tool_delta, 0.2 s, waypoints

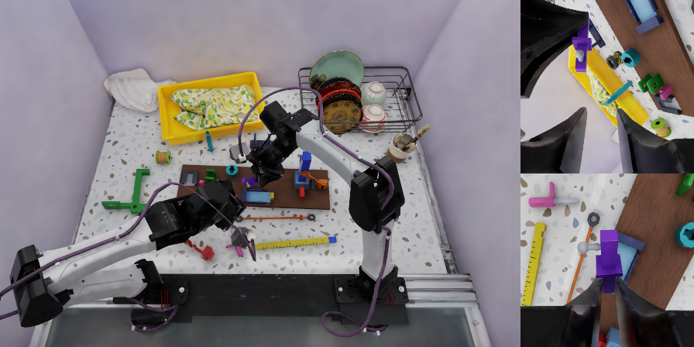R 0 831 436, -61 74 -28, -34 8 94, 13. L -87 776 386, 44 66 61, -54 74 -40, 32. Camera 966, 0 87 49, 100 -1 0

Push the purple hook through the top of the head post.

R500500500500499501487 L514481512502497515499
